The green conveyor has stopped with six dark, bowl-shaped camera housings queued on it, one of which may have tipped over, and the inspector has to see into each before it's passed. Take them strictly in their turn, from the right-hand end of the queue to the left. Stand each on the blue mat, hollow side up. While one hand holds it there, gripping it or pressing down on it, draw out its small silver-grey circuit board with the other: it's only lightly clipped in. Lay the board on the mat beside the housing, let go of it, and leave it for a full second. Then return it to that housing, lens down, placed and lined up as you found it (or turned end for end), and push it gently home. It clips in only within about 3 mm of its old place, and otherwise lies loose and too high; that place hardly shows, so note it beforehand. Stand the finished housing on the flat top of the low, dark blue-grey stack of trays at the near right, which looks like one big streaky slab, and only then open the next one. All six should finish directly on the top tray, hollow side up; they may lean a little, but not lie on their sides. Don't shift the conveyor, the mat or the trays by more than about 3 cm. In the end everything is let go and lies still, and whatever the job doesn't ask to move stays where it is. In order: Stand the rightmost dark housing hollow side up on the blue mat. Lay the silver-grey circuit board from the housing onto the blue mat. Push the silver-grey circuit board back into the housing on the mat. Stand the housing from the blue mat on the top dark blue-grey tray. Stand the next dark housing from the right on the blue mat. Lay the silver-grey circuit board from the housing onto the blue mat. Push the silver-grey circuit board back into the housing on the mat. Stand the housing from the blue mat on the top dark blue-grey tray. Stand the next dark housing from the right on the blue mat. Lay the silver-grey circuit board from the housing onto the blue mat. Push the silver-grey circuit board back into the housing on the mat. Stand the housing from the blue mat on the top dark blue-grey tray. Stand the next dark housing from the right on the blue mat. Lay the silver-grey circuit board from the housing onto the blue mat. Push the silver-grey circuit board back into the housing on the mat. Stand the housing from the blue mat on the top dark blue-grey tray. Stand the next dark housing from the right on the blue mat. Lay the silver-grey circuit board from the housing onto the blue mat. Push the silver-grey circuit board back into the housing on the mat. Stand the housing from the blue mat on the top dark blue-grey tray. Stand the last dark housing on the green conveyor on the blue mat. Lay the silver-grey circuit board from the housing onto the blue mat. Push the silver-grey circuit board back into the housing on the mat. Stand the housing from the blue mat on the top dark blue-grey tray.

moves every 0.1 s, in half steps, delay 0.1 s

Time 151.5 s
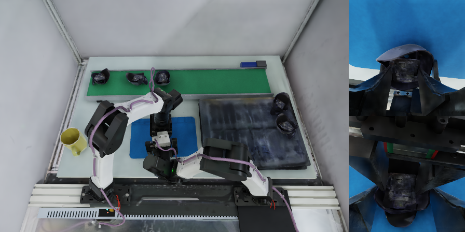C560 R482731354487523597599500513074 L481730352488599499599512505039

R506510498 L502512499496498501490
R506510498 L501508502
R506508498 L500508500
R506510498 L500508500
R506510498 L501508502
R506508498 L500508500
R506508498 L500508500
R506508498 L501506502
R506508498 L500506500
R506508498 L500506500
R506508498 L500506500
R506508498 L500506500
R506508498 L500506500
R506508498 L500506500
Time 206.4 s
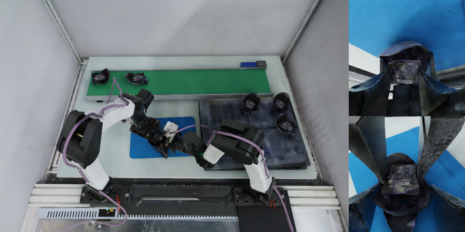C560 R478731353414521546546499589076 L478726353519598495549495587039

R500514497496498495490 L510512493
R500514497496498495490 L510510493
R500514497496498495490 L510510493
R500514497496498495490 L507510492
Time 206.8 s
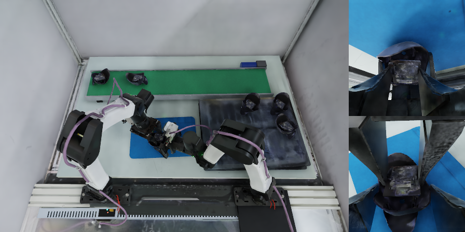C560 R478731353414521546546499589076 L479727353520598495549495587039

R500514497496498495490 L505508494
R500514497496498495490 L502504496
R500514497496498495490
R500514497496498495490
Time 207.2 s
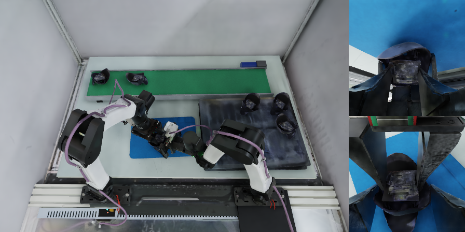C560 R478731353414521546546499589076 L480728352520598493548496587039

R500514497496498495490
R500514497496498495490
R500514497496498495490
R499514496496498495490 L500504497497502500490
R500514497496498495490 L504510492492502499490
R500514497496498495490 L504510492492502499490
R502514499496498495490 L504508495493502498490
R500514497496498495490 L504502499
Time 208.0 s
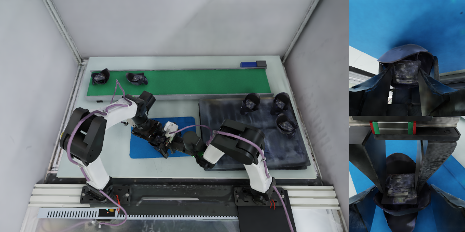C560 R478731353414521546546499589076 L480730351520597490548499588039

R500514497496498495490 L506500501
R499514496496498495490 L503502500
R499514496496498495490 L503504500499502498490
R500514497496498495490 L504506499496502498490
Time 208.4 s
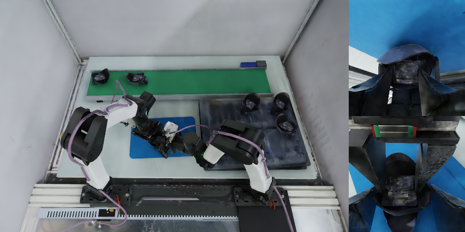C560 R478731353414521546546499589076 L480730351521597490548499588039

R502514499496498495490 L504510499
R502514499496498495490 L506512498495502496490
R500514497496498495490 L506512501496502498490
R499514496496498495490 L504508499
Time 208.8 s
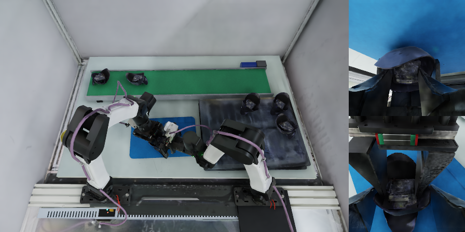C560 R478731353414521546546499589076 L481731351522597487548500588039

R499514496496498495490 L504508499
R500514497496498495490 L503508500
R500514497496498495490 L503508500
R500514497496498495490 L504508499
R500514497496498495490 L503508500
R500514497496498495490 L503508500
R500514497496498495490 L503508500
R500514497496498495490 L503506500
R500514497496498495490 L503506500
R500514497496498495490 L503506500
R500514497496498495490 L503506500
R500514497496498495490 L503506500
R500514497496498495490 L503506500497500500519
R500514497496498495490 L503506500497500500519
R500514497496498495490 L503506500499500498516
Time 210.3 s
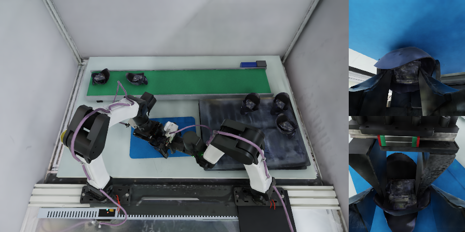C560 R478731353414522546547499589076 L481732351522597487548500588044

R500514497496498495490 L499502496497502500508
R500514497496498495490 L499502496497502500508
R500514497496498495490 L499502496497502500508
R500514497498498494490 L492484499497502500508
R500514497496498495490 L484466502497502500508
R500514497496498495490 L478442504503504500508
R500514497496498495490 L475420504507508502507
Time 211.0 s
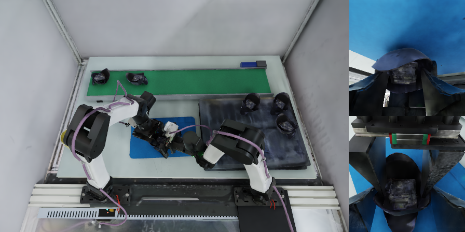C560 R478731353414522546547500588076 L481731352523597487547501588052

R500482497498498494490 L460402523519514506481
R500452497498498494490 L445386547533520507480
R500454497498498494490 L431402572541522511485
R503460498 L423428581542522516500
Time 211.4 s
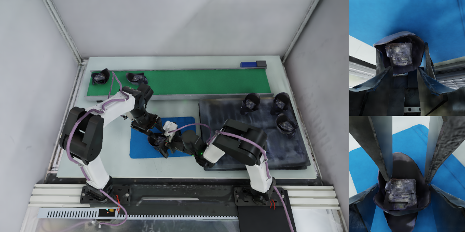C560 R479731353415526545547500588076 L479720356523597492553495585037

R494458502505498506490 L424454578536522518500
R491458504507498510490 L426466578536522518500
R491456504507498510490 L428470584537522519500
R491456504507498510490 L429474589537522519500
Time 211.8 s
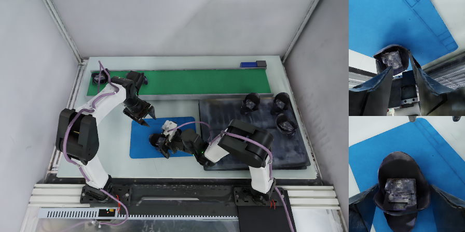C560 R480731352416530544547500588076 L471714367519598505560484578036

R489458506507498510490 L431474595539522518500
R488458507508498511490 L433470603543520517500
R485458506510498513490 L431468605545520516500
R485458506510498513490 L432466606545520516500
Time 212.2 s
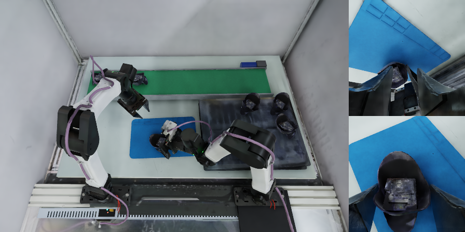C560 R481731352416532544547501588076 L462713379515597518569477568036

R485460506510498513490 L433464611548520517500
R486464508510498513490 L433464611548520517500
R488470507507498512490 L433462611548520517500
R489476506507500510490 L431458615548520517500
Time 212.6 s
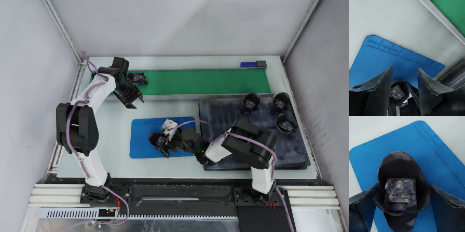C560 R480728352416530545547500588076 L456712390514595529575470559036

R492484503505500506490 L432454616548520517500
R494468502502504503490 L432454616549520518500
R498450504503510500490 L434452615550520517500
R498434501503514500490 L434450612549518515500
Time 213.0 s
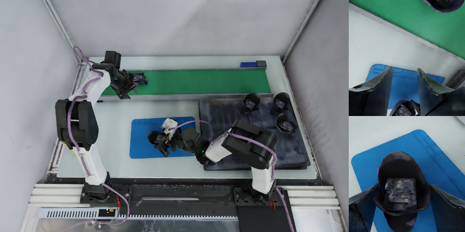C560 R479724353414525545547500588076 L449711403513590542581466547036

R502430503503524498490 L434448615549518515500
R511446504500534493490 L435444617551520514500
R520464507495540486490 L440444616551520514500
R543474520494546485490 L449458609550520513500
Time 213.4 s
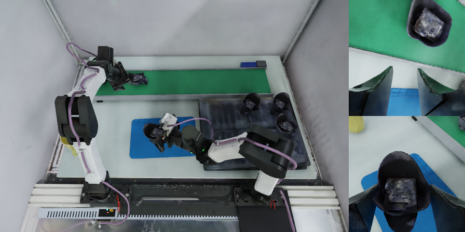C560 R476708353417516553553497585076 L441711416514583554586464535036

R563474533495552486490 L460470603547518512500
R564488535493548488490 L471474585541514511500
R576502541493548488490 L478464564534508509500
R584516542494548489490 L479450548530504507500
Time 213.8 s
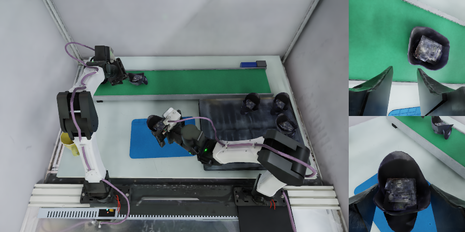C560 R482698356428515568568495573076 L438714426516577561590463523036

R579524538494542489490 L479444538526500505500
R590532540496544488490 L480448533524500505500
R603546543495548486490 L479450528521498504500
R600556540494544485490 L478450527519498506500
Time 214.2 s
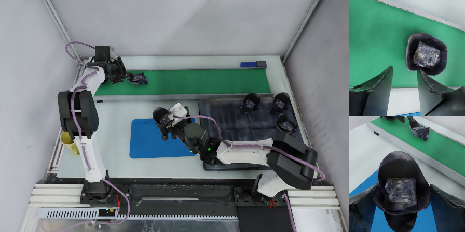C560 R489693361440512579579495561076 L438714428517575564590463520036

R604554542493546488490 L480454523518498504500
R605548543496548491490 L483458518515498504500
R596542538497544492490 L491464512511498502500
R601538537498546494490 L496470505507500502500
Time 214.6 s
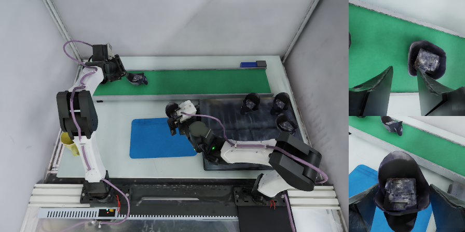C560 R501696368456513589589492545076 L435712431515572568591463519036

R603532537499548496490 L500474503
R595532533499544496490 L500482500
R599532535499546496490 L499494496
R602532536499546496490 L501506494
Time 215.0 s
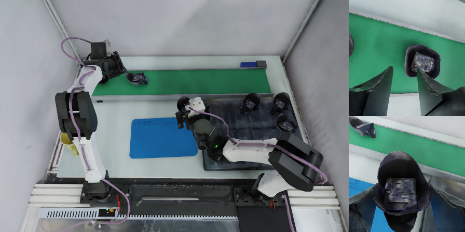C560 R512696374473510596596492528076 L435707432515569571591462517036

R596536530498542494490 L501512494
R600540532498544494490 L501512494
R601542531497546492490 L501512494
R591548527496542491490 L501512494
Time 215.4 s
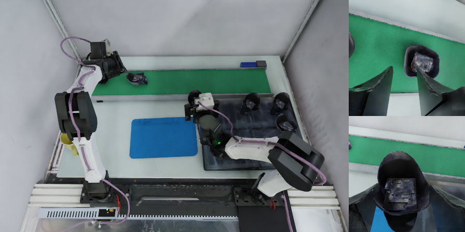C560 R523694380491505599599495509076 L435707432515569571591463517036

R596554528494544489490 L501510494
R599554528494544489490 L502510496
R591552524494540489490 L502508496
R594560524494544489490 L502508499
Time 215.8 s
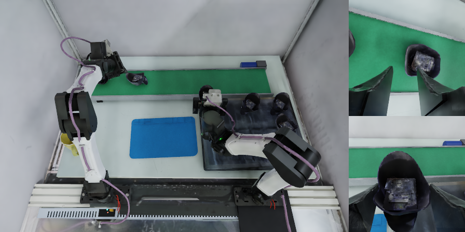C560 R535694386510503599599496490076 L435707432515569571591463517036

R591568524494544489490 L500508500
R580570520493540488490 L500506500
R564578512494538489490 L500506500
R544574502496536491490 L500506500
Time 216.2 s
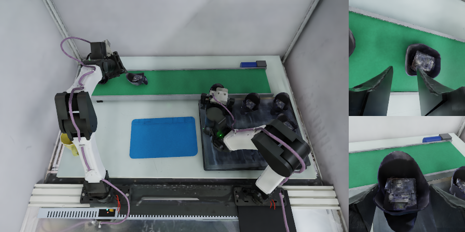C560 R545700391528502596596496473076 L435707432515570570591463518036

R533576497497534492490 L500506500
R529568495497532492490 L500506500
R525544496499524496490 L500506500
R521536494498518497490 L500506500
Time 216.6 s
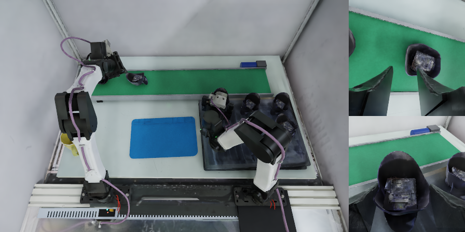C560 R549709392540501592592495460076 L435707432515570570591463518036

R518536494496512495490 L502506499
R512542493492510493490 L500504500
R511550494490508490490 L502506499
R511550494490508490490 L500506500
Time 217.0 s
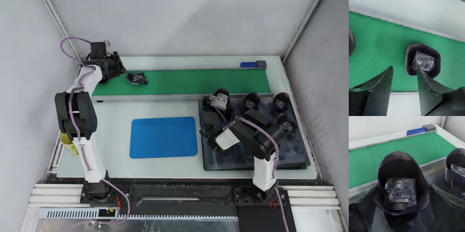C560 R550710392543499590590498457076 L435707432515570570591463518036

R511548494490506490490 L500504500
R511546494490506490490 L500504500
R510538493490506490490 L502504499
R511534492488506491490 L502504499
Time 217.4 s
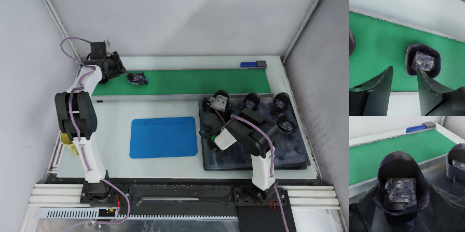C560 R550713392544498590590498456076 L435707432515570570591463518036

R511532492487506490490 L500504500
R512534493487506490490 L500504500
R511534492487504490490 L500504500
R510532493487504490490 L500504500
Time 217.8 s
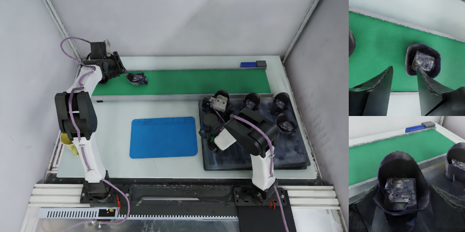C560 R551713392545498589589498455076 L435707432515570570591463518036

R508528494490502490490
R505520496492502493490
R503510498495502496490
R502504499
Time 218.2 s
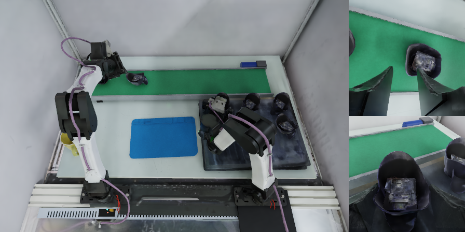C560 R551716391546500589589493454076 L435708432515570570591463518036

hold
hold
hold
R500502497499500498514
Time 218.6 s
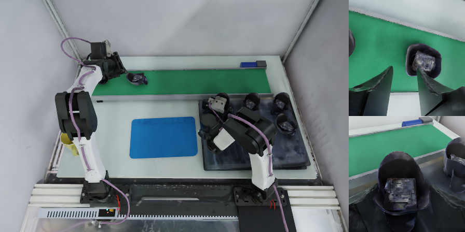C560 R552717391546501589588493454076 L435708432515570570591463518036

R500502497499500498510
R502500499500500500509
R502496499
R500494500
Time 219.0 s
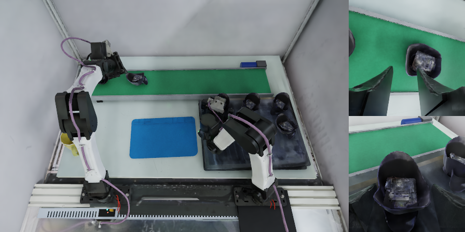C560 R552718391547502588588490454084 L435708432515570570591463518036

R500494500
R493472488
R486452478
R477422460
R470402447
R485404461
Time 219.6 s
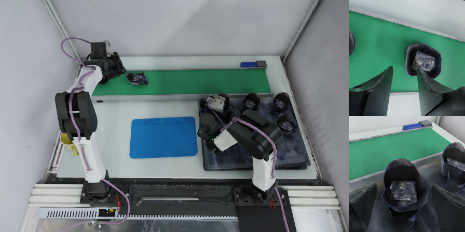C560 R549709388546500589589494454084 L435708432515570570591463518036

R504416482494502495500
R519454508491502492500
R517478522491502492500
R515496529492500493500
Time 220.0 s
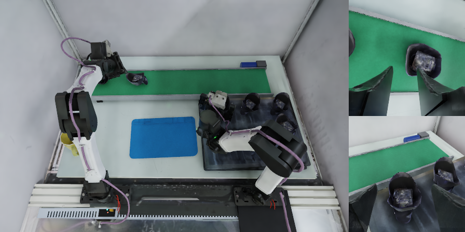C560 R549696385547500588588495453084 L435708432515570570591463518036

R506498528494498495500
R499496528
R497494530
R497494530
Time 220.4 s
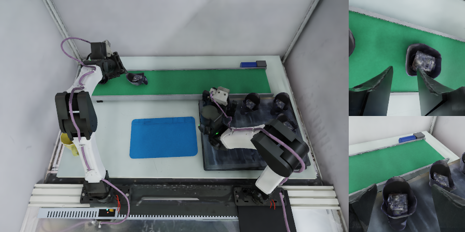C560 R551696387548501588588492452084 L435708432515570570591463518036

R499496528
R494498522500494500500
R492500519500494500500
R489500516500494500500
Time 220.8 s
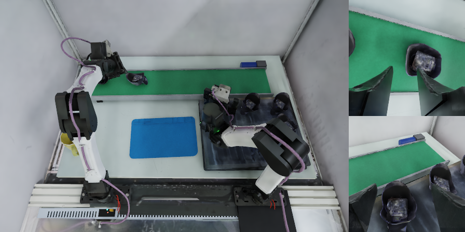C560 R552695389548501588588492452084 L435708432515570570591463518036

R491500514
R491498514
R490498513
R491498512
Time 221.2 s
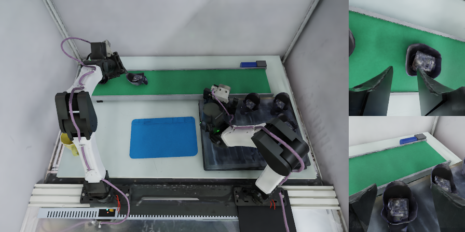C560 R552696390547501588588492453084 L435708432515570570591463518036

R493496508
R498496504
hold
hold
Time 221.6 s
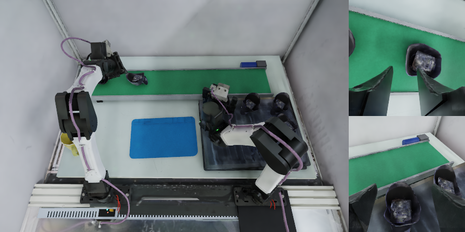C560 R551696391546501589589492455084 L435708432515570570591463518036

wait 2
L507514502502500499500
L513530508503502498500
L517542512505502496500
L518542521509502496500
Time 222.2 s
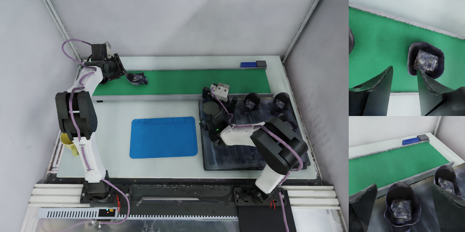C560 R551696391546501589589492455084 L435712431515571569591463518036

L523536528509502496500
L527530529510502497500
L526512528510502497500
L523500520510502497500
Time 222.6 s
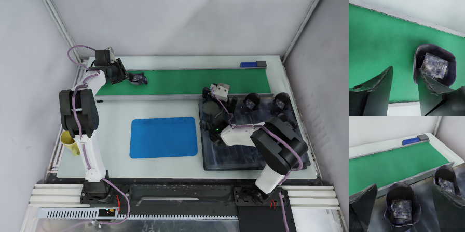C560 R551696391546501589589492455084 L436719432516570569591463517036

L516492515508500497500
L511490512508500497500
L510490510
L512492509
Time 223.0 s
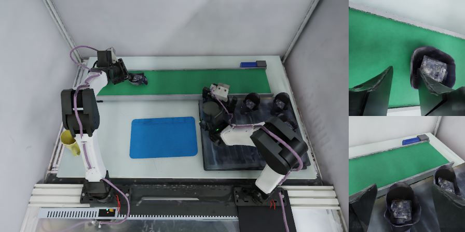C560 R551696391546501589589492455084 L437720433516569570591462516036

L510492507
L509494506502500499464
L507496502502500499464
L503498500500500500477
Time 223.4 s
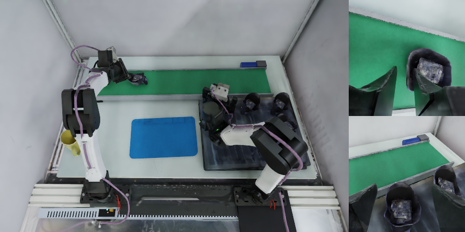C560 R551696391546501589589492455084 L439719435517567572591461515013

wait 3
L499488498
L499474498
L497460500
L497446500
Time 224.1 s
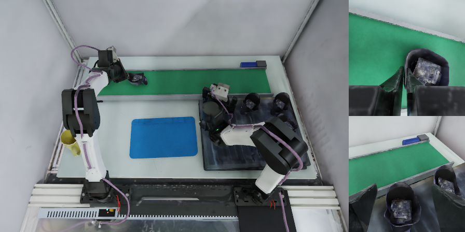C560 R551696391546501589589492455084 L439718434517568572591461516003

L497448502
L496458501
L496468498
L496468501
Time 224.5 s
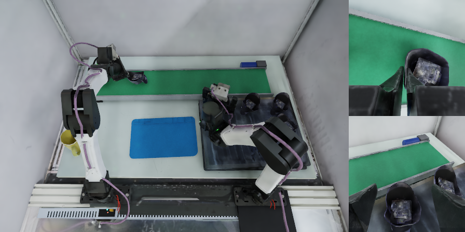C560 R551696391546501589589492455084 L439716434517569570591461516003

L497466502
L495466504
L496466505506498501498
L496468505506500501498
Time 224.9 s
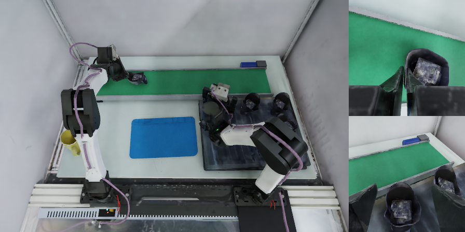C560 R551696391546501589589493455084 L439716434517570570591461517003

L495472504
L497480502
L497488500
L497496500
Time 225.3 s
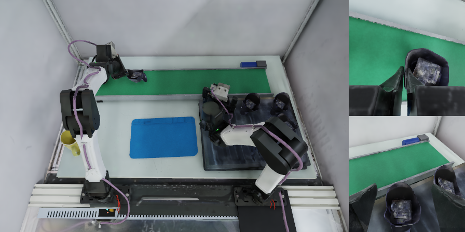C560 R551696391546501589589492455084 L439712435517568571591461516003

L497504500
L497506500
L498504501
L498504501
L497504500
L498504501
L498504501
L498504501
L498504501
L508494487500506500498
L519484473502514499498
R483506488497494500500 L537486449503524498498
